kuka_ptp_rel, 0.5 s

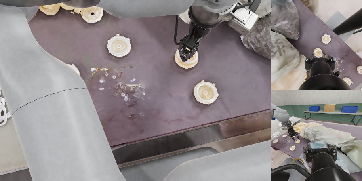R joints -131 51 109 124 49 -35 -53, 300 -428 234, 73 34 -59, 41 -91 -2, 88. L joints 143 82 -98 -93 -21 33 63, 388 -80 48, 0 0 -100, -68 74 0, 45. Camera 49 193 844, 32 -14 -94, -25 -97 6

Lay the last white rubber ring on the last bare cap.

L: PTP_REL {A1 0.56, A2 0.15, A3 0.43, A4 0.14, A5 0.12, A6 0.07, A7 -0.55}
L: GRIP(44.7)
